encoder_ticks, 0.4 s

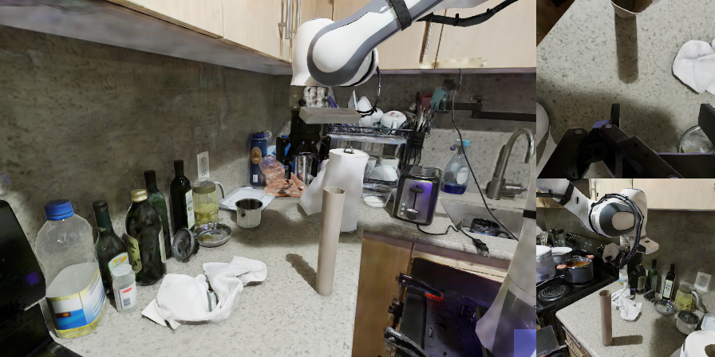R joints 1 -10 -4 -135 -1 127 32, 482 -28 282, 2 0 -100, 57 82 2, 73. Camera 221 561 486, 49 -81 -32, -85 -53 2
2060,1929,2000,508,2034,3491,2408,73

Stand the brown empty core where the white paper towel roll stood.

2065,1763,2040,423,2026,3403,2499,73
